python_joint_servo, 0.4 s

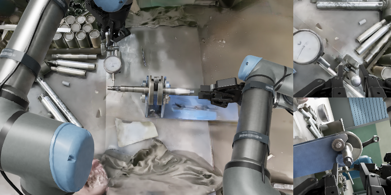R joints -87 -144 -55 -158 163 106, 635 -88 194, -35 94 -1, 22 10 97, 35. L joints -82 -130 -52 -109 102 208, 673 257 211, -36 16 -92, 39 92 1, 27. Camera 288 -41 1048, 29 12 -95, 40 -92 1
right.servo_j([-1.513, -2.513, -0.956, -2.762, 2.836, 1.844])
right.gripper.move(0.035)
left.servo_j([-1.437, -2.261, -0.902, -1.904, 1.782, 3.625])
left.gripper.move(0.027)

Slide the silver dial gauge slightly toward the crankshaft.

left.servo_j([-1.439, -2.285, -0.705, -2.077, 1.781, 3.622])
left.gripper.move(0.081)
